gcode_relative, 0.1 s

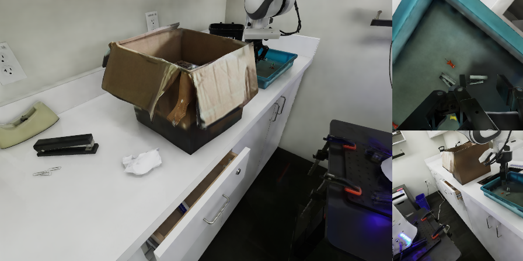R 590 -291 63, -1 1 -100, 91 42 -1, 44. Camera 398 623 439, 35 -68 -64, -89 -45 -1

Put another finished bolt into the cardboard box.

G91 G1 X0.0 Y0.4 Z-4.5 A0.0 B0.0 C0.0 S43.8
